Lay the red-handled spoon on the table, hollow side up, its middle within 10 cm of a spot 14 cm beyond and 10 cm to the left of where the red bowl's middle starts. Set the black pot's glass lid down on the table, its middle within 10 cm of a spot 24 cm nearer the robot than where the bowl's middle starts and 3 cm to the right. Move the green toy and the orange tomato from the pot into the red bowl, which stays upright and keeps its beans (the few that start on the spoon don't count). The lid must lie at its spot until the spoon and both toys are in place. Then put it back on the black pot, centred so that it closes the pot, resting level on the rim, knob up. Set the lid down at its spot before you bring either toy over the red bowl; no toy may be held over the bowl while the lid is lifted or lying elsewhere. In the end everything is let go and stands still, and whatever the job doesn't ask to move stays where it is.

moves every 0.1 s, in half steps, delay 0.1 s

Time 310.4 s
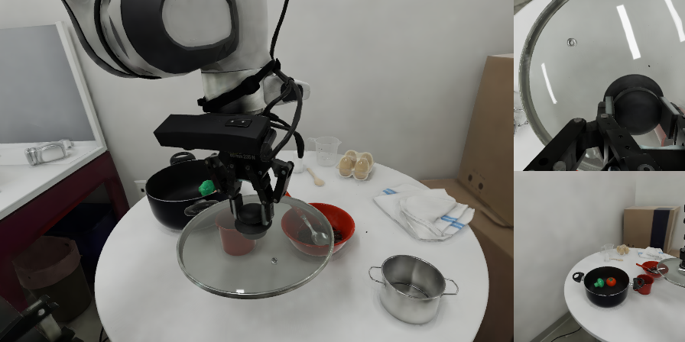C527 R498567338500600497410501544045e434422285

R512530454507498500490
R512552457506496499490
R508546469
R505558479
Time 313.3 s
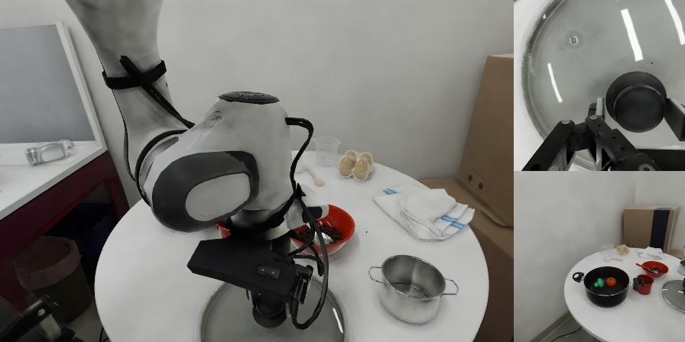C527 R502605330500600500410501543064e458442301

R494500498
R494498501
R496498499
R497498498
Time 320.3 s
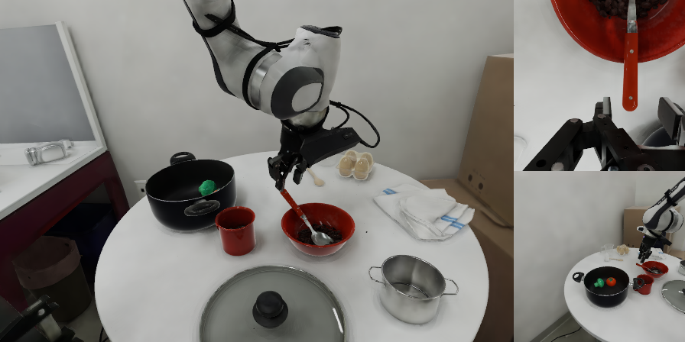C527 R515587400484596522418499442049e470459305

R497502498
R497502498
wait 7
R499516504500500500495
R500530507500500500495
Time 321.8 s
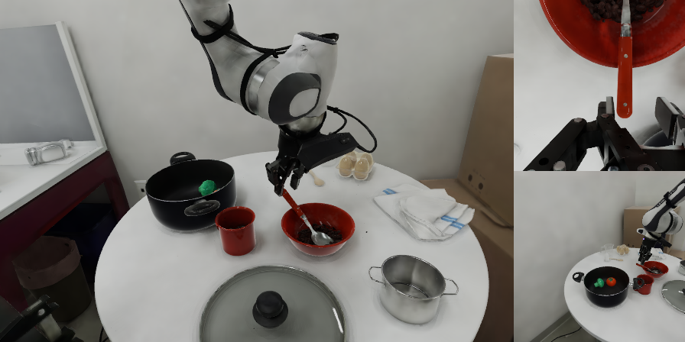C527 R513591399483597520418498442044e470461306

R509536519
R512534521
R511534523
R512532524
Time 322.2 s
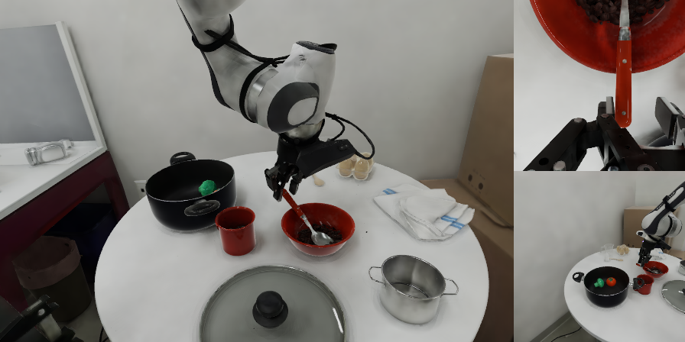C527 R513594399483597520418498442044e470462307

R510526520
R510520517
R511516516
R511514516
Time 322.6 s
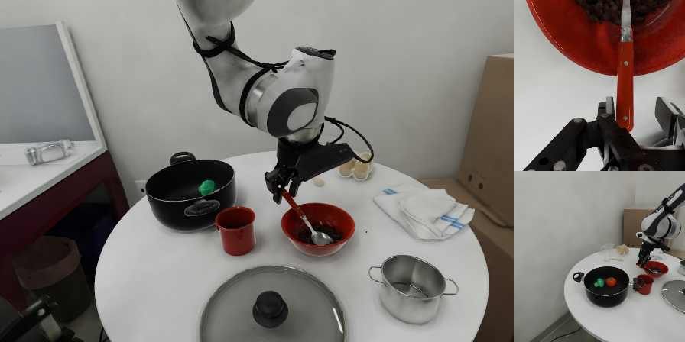C527 R512595400483597520418498442044e471464307

R511512516
R511512516
R509512514503500500460
R506510512503500500460
R503508510503500500460
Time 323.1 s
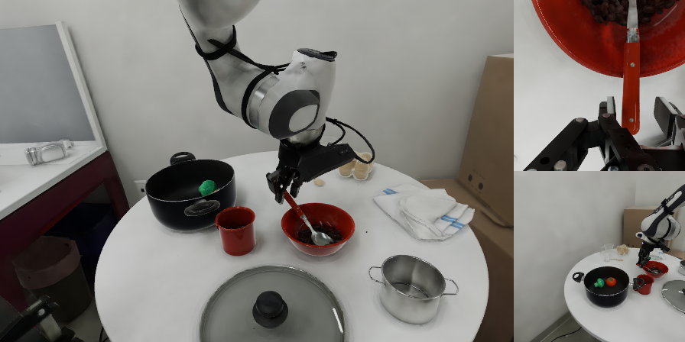C527 R514597401484596521418499442033e471465308

R500502507502500501468
R498498503502500501477
R499496502502500501484
R496496499500500500484
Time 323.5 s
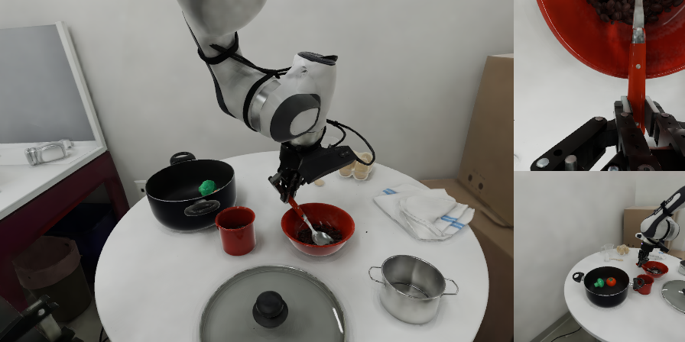C527 R514597402484596522418500443016e471466308

R497496498500500500484
R497498498
R498498496
R498498496
R498498496
R498498496
R498498496
R498498496
R498498496
R498498496
R498498496
R498498496
R498498496
R498496496
R500496497
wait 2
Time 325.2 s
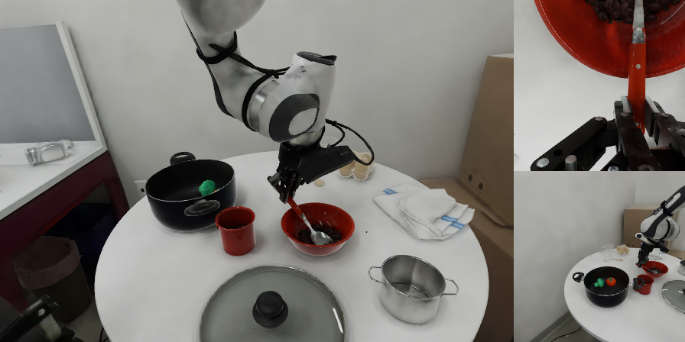C527 R514597402484596522418500442016e471466308

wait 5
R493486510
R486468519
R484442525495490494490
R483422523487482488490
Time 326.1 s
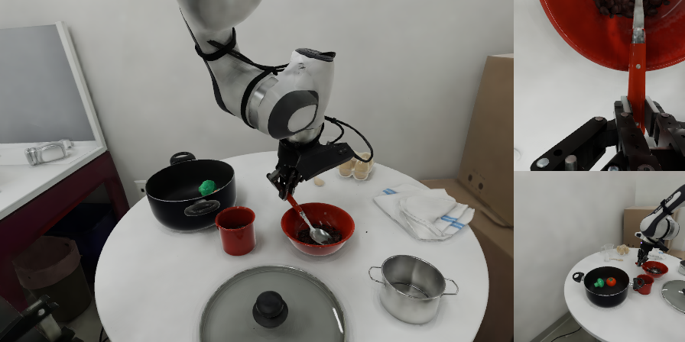C527 R513595403485596523418501443016e470465308

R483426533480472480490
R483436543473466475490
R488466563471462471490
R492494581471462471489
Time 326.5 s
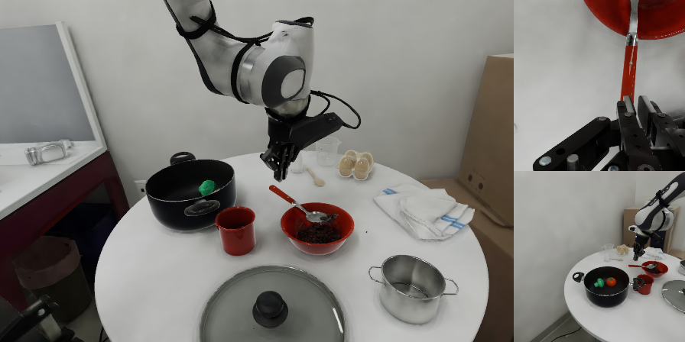C527 R510584408491599514427504432008e465460311

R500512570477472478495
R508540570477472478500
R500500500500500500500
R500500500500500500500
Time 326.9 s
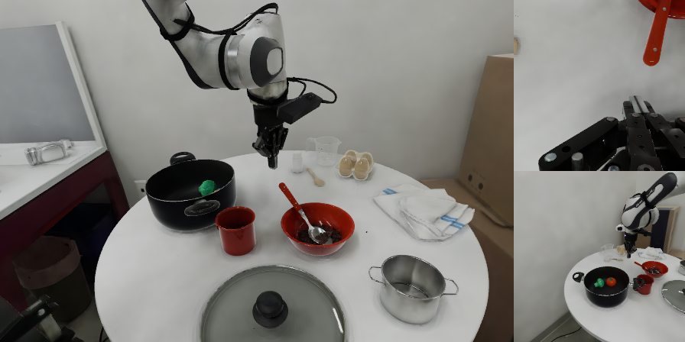C527 R507582417501600504439504421001e459462319

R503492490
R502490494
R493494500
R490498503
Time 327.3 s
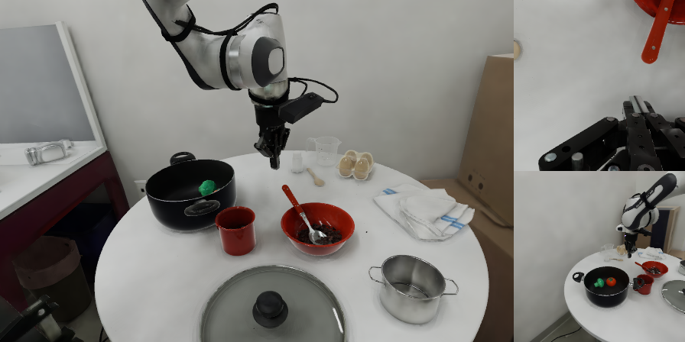C527 R508582416502600503438504422001e459462320

R489502504
R492502504
R493502502
R496500502
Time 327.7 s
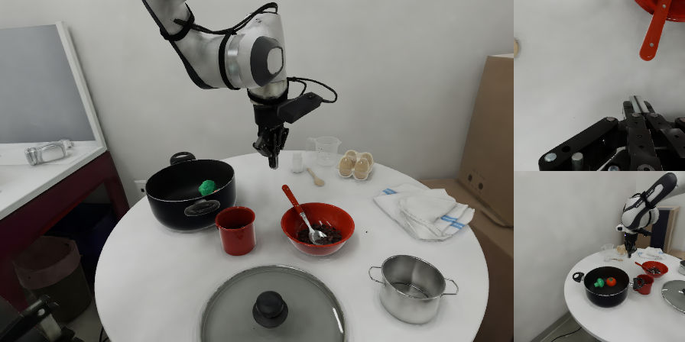C527 R507582416501600504438504422001e459462319

hold
hold
hold
hold
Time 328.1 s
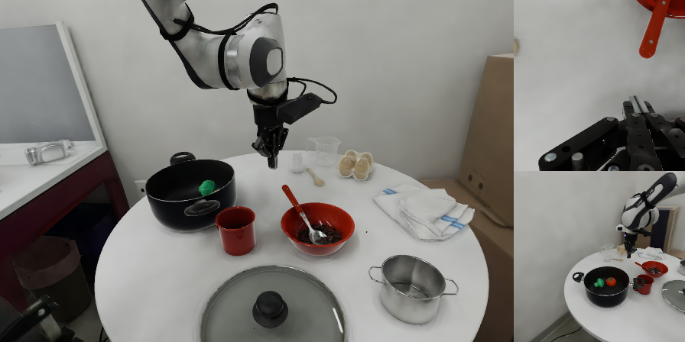C527 R507582417501600504437504422001e459462319

hold
hold
hold
R511504486504510505540
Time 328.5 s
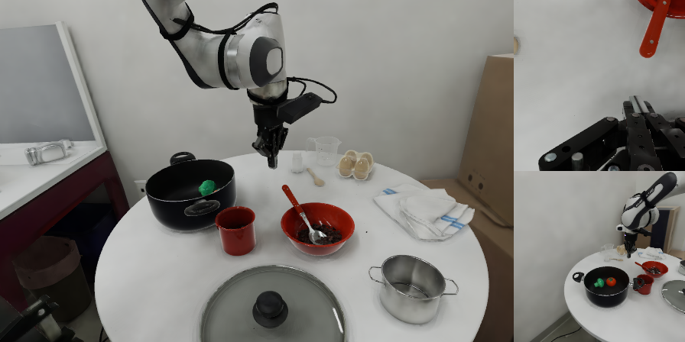C527 R507582417501600504438504422001e459462319

R520506470509520512540
R530508453513530517540
R536510442514536518535
R526506455512528514526
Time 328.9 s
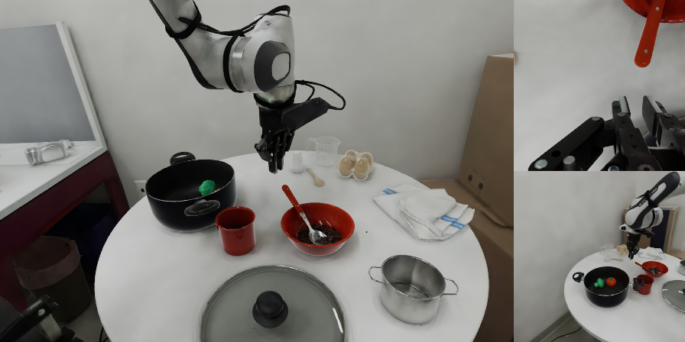C527 R511583412495599510429503430029e461461316

R516504462512526514517
R506504472510522513508
R502504477510522513500
R504502481507518510500
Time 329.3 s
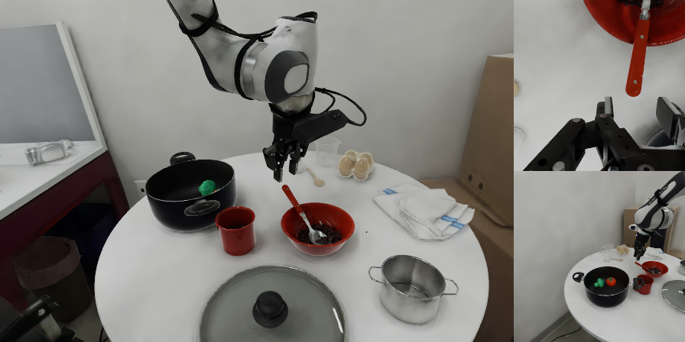C527 R514584407491598515421503438046e465459311

R505502484506516509500
R504502488507514508500
R503502490507514508500
R504502488507514508500
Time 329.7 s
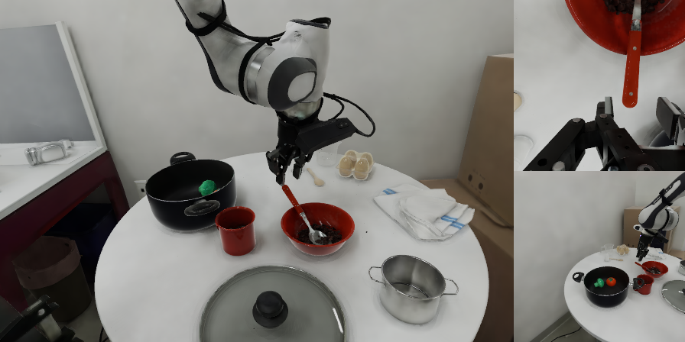C527 R516585403488597519417501444046e467459308

R504502488507512508500
R503502490505510506500
R501500496504506505500
hold
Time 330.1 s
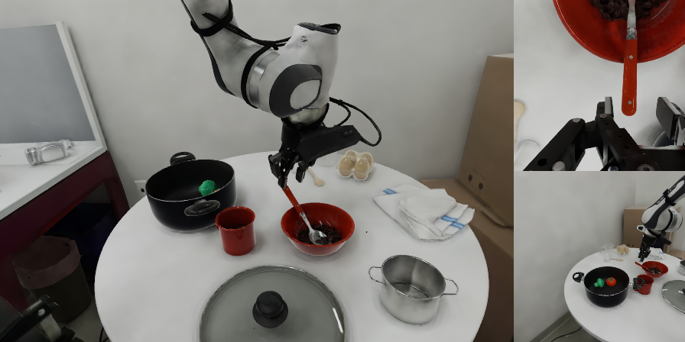C527 R517586401487596523414500450046e468459306

R496496505
R495496506
R496496505
R499496504
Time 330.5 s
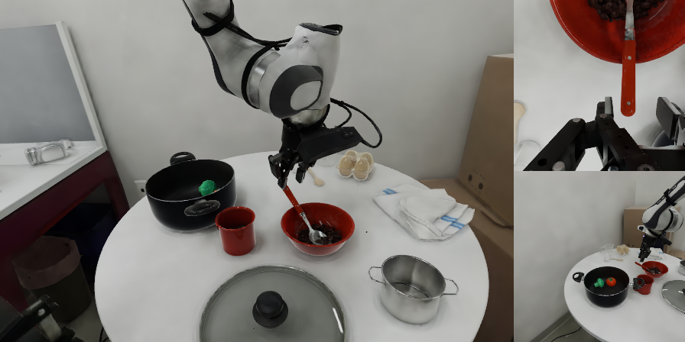C527 R516586401486596523413500450046e469459306

R502498501
hold
hold
hold
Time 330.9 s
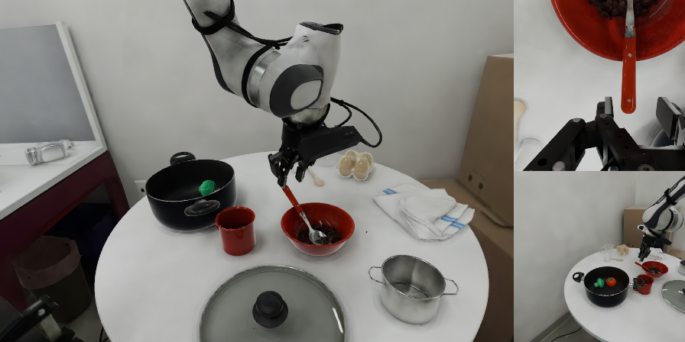C527 R516586401486596524413499450046e469459305

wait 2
R498520506
R498534509
R498546513
R501544516
R503542520
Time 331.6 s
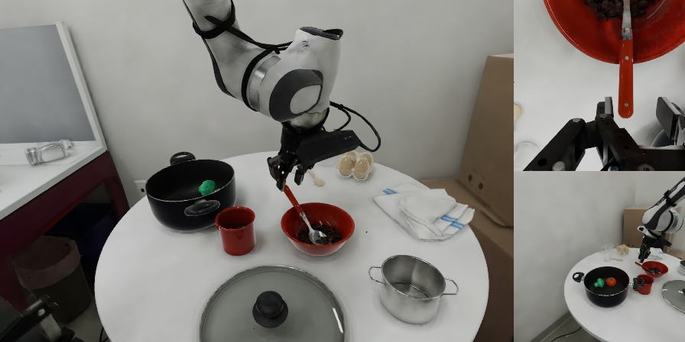C527 R515588401485596523413498450046e469460306

R506538522
R511534523
R512532521
R513532522
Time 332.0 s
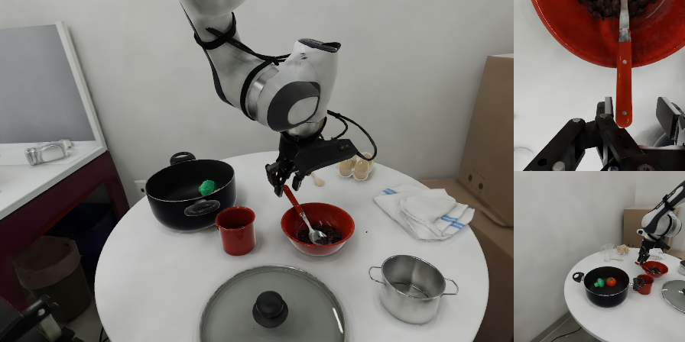C527 R514592402484596524413498450046e470462307

R515532521
R514528518
R514524515
R513518512499498494500
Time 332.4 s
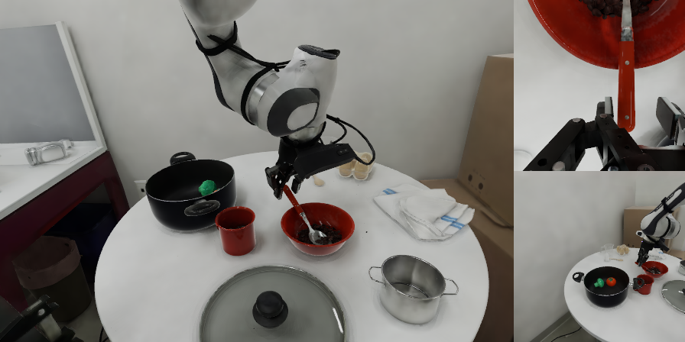C527 R514594403483596524413497451046e471464307

R514514511499498494500
R514512511499498494500
R514512511499498494500
R513512510499498494500
R511512508498498496460
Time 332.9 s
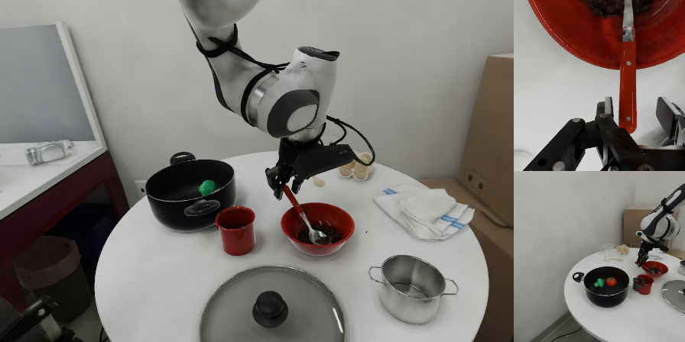C527 R514595403484596524413498450046e471465308

R510512507498500496460
R506508505498500499460
R503504502498502499466
R501500498500502500475
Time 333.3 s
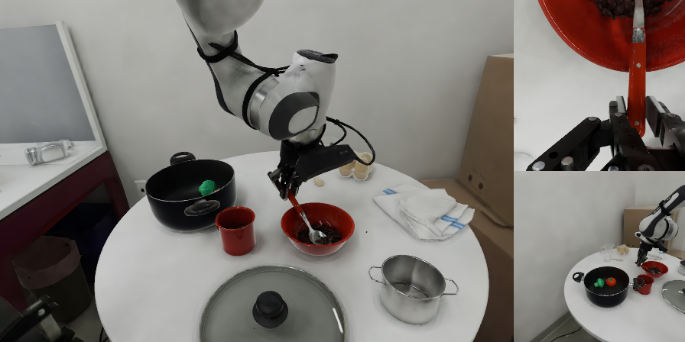C527 R515597404486596524414499449021e471467309

R500498497500502500484
R500498497500502500484
R500498497500502500484
R500498497
R497498498
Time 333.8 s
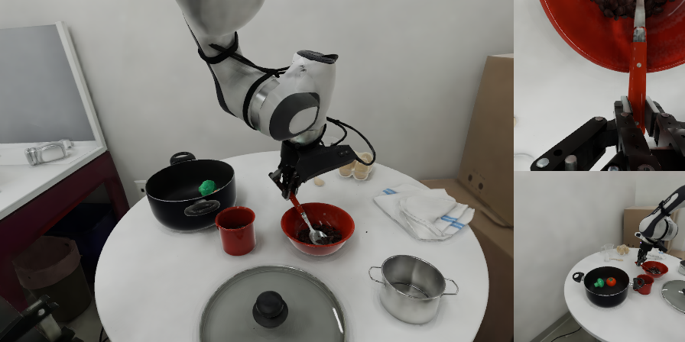C527 R516597404486596524413500450016e471467309

R497498498
R497498498
R497498498
R497498498
R497498498
R497498498
R497498498
R497498498
R497496498
R497496498
R497496498
R497496498
R498496499
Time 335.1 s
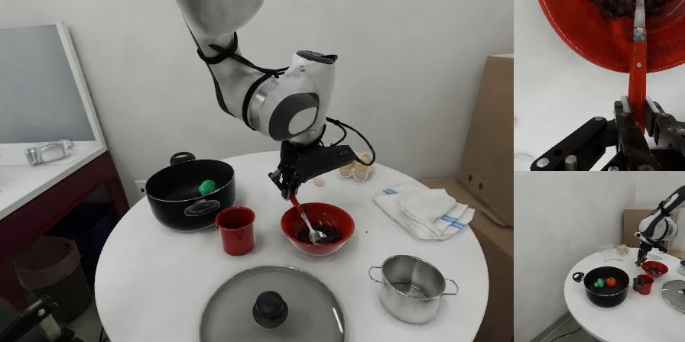C527 R515597404486596524413500450016e471467309

hold
hold
hold
hold
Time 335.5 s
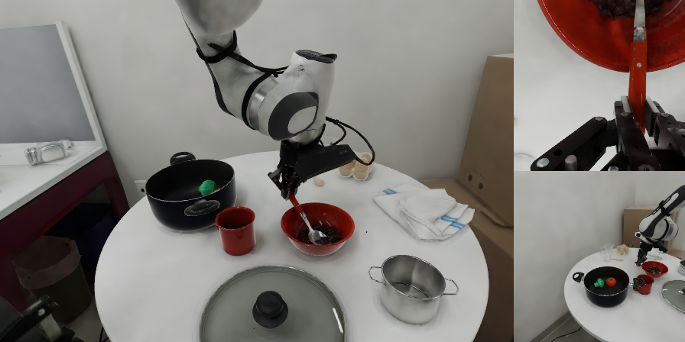C527 R515596404486596523413500450016e470466309

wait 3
R494486508
R489470519
R486446522494490495490
R486428522488482489490
R484428525480472483490
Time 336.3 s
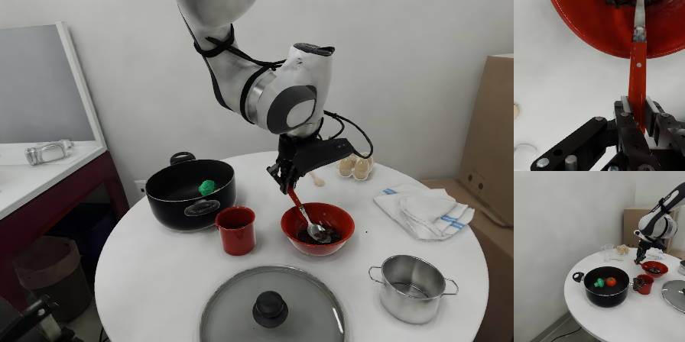C527 R514591407487596523415502448016e469464310

R485434531474466478490
R487458548471462476490
R491482563470462473490
R495512574470460473490
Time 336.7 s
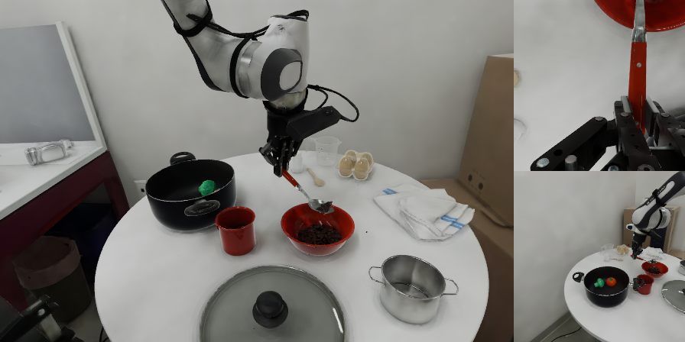C527 R511582412495599511426504433016e462461315

R498534580470460473490
R504560572472462474490
R510576564473460473490
R514592548473460473490
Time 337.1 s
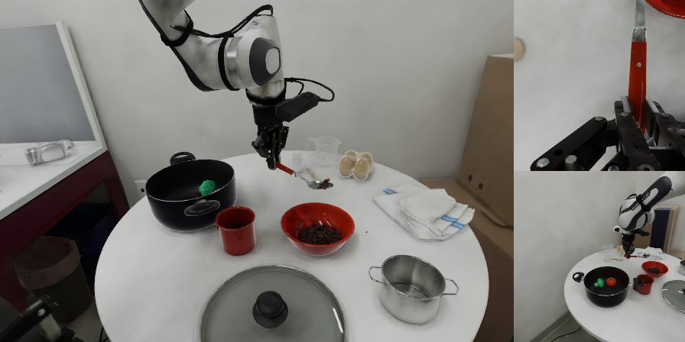C527 R508585421508600499441504419016e456468324

R517598537473458473490
R521602533480468480490
R522596531485478486490
R524584528490488493490
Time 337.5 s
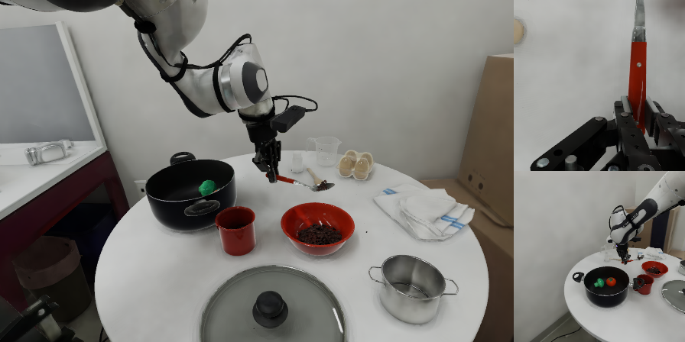C527 R508599424518598492454501411016e453481331

R523570522494492495490
R519558519495494496490
R511548516495494496490
R506534515495494496490
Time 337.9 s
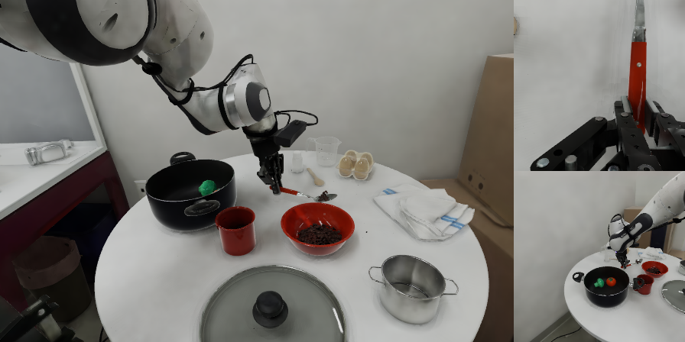C527 R510607425519598491455501411016e453490333

R503528512495494496490
R502526511495494496490
R501526508494494498490
R502524507494494498490
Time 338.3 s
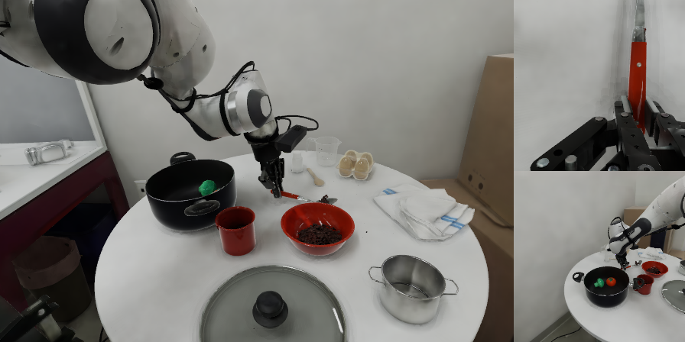C527 R510610426519598492455501411016e453495334

R499520502494494498490
R495516496495494496490
R494512495495494496490
R492508497495494496490
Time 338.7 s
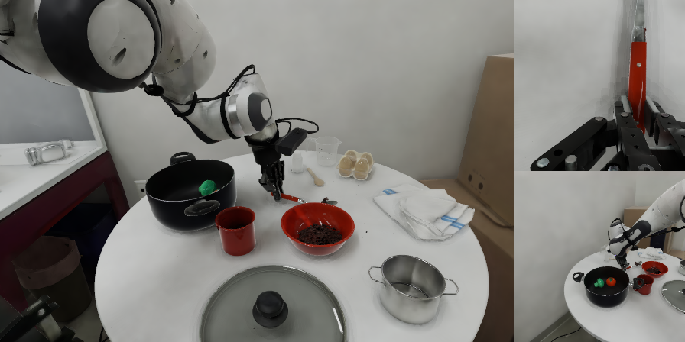C527 R511612426519598491455501410016e453496334

R494508498495496496490
R496506499495496496532
R497504500495496496532
R497504500497496498532
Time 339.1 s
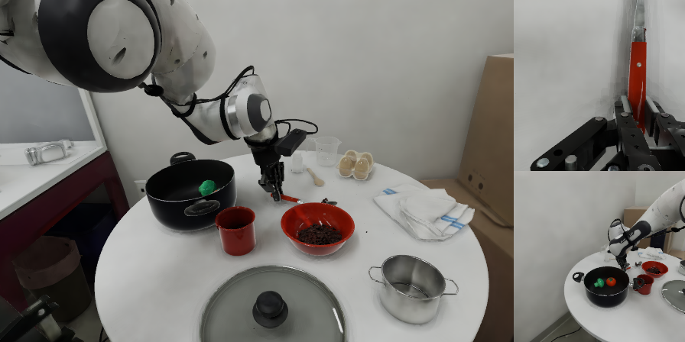C527 R510612425520598490456500410025e452496334

R494504501497496498523
R496504502498498499515
R497504500497498500506
R498504499
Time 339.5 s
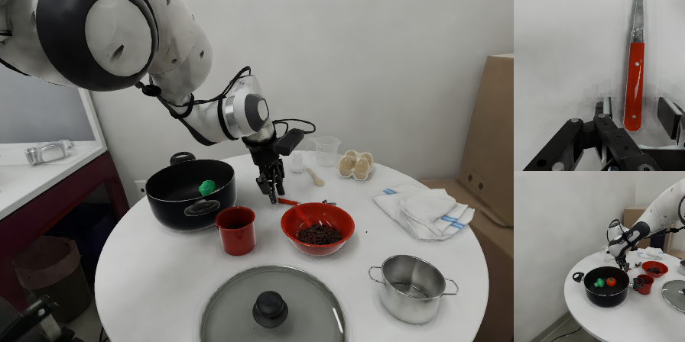C527 R510612426522597490457500409049e451496334

R501504498
hold
hold
hold
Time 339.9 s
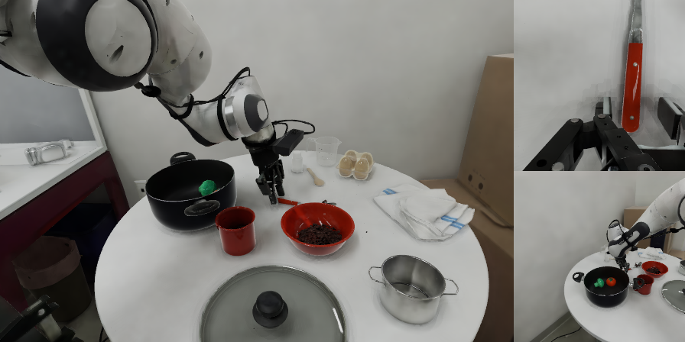C527 R510613425522597489458499409049e451496335

hold
hold
hold
hold
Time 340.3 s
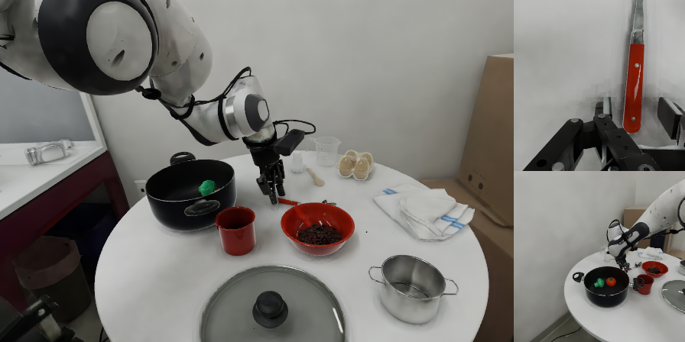C527 R510613425521597489458499409049e451497335

hold
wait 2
R497474500502502501500
R497448500
R498408499506518502500
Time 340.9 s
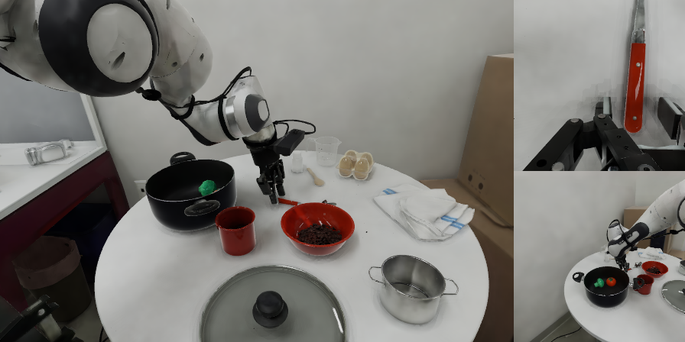C527 R510612426521597489458499409049e451497335

R498374493511532506500
R488356486512544507505
R479352477514550508505
R460368473514552508506
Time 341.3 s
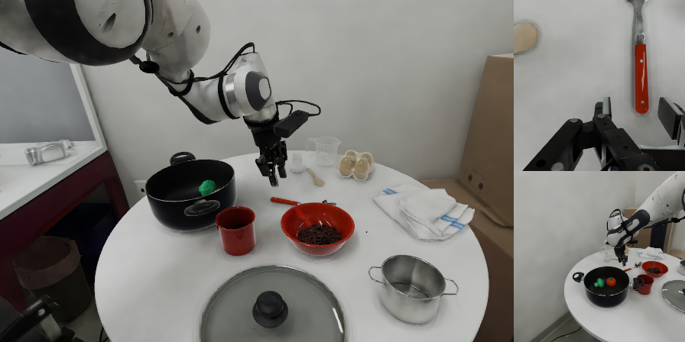C527 R511597430519598494446505416052e451488334

R443388470513552510500
R421414469513552510505
R409432472514552508500
R429456472511538506500
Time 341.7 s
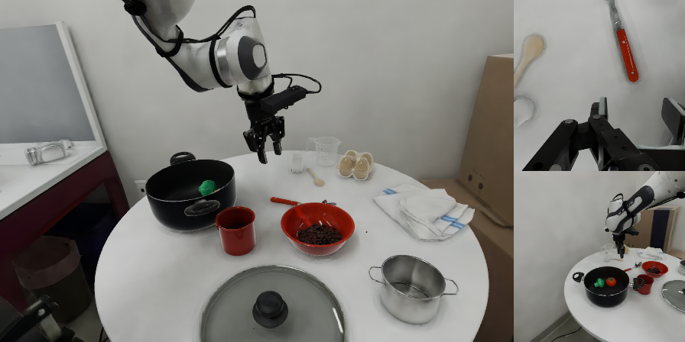C527 R505581431513599497427507432058e450473331

R423472476510536503500
R415482480513538502500
R417488484513536500500
R409488485513536500505
